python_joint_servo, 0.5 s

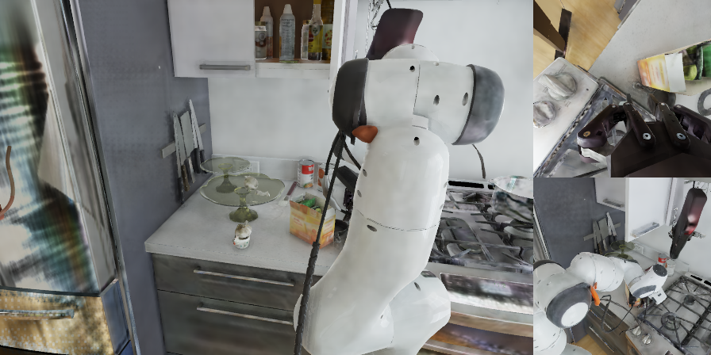R joints 4 -6 -33 -136 22 135 31, 475 -194 101, 23 23 -95, 94 21 27, 32. Camera -383 252 631, 91 -19 -38, -21 -98 0
arm.servo_j([0.077, -0.105, -0.570, -2.374, 0.389, 2.363, 0.549])
arm.gripper.move(0.032)

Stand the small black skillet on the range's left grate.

arm.servo_j([0.067, 0.122, -0.586, -2.176, 0.572, 2.303, 0.488])
